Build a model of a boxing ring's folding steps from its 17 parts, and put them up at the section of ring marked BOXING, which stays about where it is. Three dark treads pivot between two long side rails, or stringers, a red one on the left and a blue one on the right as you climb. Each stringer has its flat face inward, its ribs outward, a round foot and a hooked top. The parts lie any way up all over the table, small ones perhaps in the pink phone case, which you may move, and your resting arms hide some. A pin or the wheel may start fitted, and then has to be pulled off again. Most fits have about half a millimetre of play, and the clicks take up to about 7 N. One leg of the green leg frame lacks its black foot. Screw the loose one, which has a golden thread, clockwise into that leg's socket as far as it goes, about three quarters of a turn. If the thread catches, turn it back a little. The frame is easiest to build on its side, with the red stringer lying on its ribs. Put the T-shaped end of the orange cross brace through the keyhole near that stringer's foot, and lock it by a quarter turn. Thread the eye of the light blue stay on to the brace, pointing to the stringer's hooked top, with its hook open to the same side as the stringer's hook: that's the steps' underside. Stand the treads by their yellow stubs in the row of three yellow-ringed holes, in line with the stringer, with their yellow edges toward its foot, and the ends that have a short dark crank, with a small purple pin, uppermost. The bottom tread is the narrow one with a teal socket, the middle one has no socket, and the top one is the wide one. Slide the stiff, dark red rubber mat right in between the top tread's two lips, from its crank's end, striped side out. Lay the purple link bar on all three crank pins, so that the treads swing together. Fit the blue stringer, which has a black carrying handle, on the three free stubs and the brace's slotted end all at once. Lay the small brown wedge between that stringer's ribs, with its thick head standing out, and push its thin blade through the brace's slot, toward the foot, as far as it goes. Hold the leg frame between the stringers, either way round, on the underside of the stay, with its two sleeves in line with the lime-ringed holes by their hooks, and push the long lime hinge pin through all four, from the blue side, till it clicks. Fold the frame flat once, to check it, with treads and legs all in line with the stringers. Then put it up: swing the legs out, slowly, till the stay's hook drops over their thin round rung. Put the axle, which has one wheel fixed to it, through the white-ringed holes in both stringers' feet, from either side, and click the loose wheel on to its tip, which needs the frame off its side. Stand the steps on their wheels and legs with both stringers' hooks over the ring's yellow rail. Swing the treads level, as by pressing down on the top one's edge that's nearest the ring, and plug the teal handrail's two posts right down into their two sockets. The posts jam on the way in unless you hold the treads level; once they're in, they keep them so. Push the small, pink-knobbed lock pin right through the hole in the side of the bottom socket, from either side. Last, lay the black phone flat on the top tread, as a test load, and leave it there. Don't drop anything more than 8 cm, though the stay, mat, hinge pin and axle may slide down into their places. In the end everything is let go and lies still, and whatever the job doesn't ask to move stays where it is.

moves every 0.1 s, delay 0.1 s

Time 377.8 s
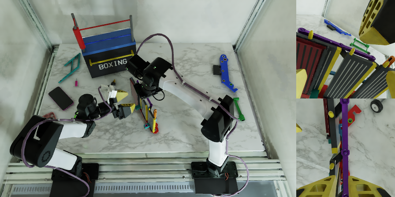C560 R497685362489595529590498543021 L482692359591505540539460417091

R540475516501506498531
R558484530501509498511
R570496539501511497506
R572498540502511499500
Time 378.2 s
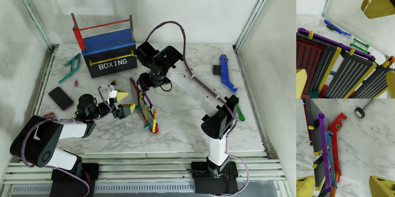C560 R508678370492595530593497535061 L482692359591505540539460417091

R568502535501508500500
R564505535502507501500
R561509537503506502500
R560511537504506502500
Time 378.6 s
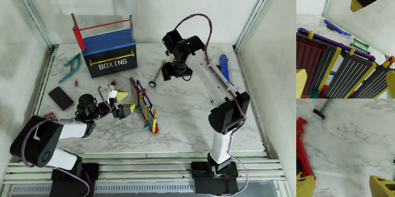C560 R533682382500596527597494522062 L482692359591505540539460417091

R560514536504506502500
R560518536503506502500
R561524534502505502500
R561531534501505502500
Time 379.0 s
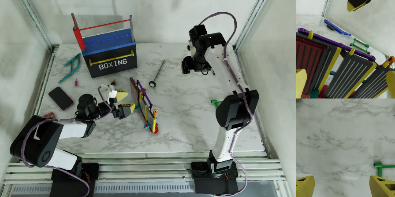C560 R555686392502596527599495511062 L482692359591505540539460417091

R562536531500505502500
R562537530501505502500
R563537528501505502500
R563538526502505502500
